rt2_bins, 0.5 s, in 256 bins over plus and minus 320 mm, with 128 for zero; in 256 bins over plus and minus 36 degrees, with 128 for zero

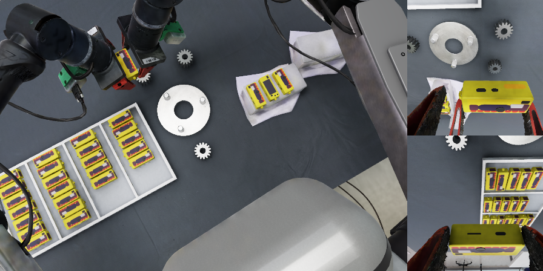R 529 -22 227, 2 41 -91, -100 8 1, 60. L 529 -1 229, -2 -30 -95, 100 -8 0, 86. Camera 217 8 919, 15 -10 -98, -55 -84 0

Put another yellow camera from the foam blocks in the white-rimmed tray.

0 128 128 128 128 128 128 117 128 128 128 130 127 129 117
